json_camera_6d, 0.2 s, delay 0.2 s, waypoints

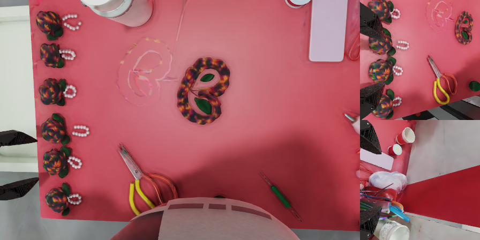R 396 -70 570, -12 -87 48, 97 -22 -15, 92. L -302 84 844, 66 -11 74, -2 99 16, 77. Camera 870, -12 15 -98
{"right": {"position": [0.396, -0.070, 0.570], "rotation": [-0.232, -0.450, -0.862, 0.965, -0.216, -0.147], "gripper": 0.092}, "left": {"position": [-0.302, 0.084, 0.844], "rotation": [0.748, 0.124, -0.652, -0.022, 0.987, 0.162], "gripper": 0.077}}

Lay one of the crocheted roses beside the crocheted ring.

{"right": {"position": [0.396, -0.070, 0.570], "rotation": [-0.232, -0.450, -0.862, 0.965, -0.216, -0.147], "gripper": 0.092}, "left": {"position": [-0.301, 0.106, 0.875], "rotation": [0.767, 0.134, -0.628, -0.050, 0.987, 0.150], "gripper": 0.077}}
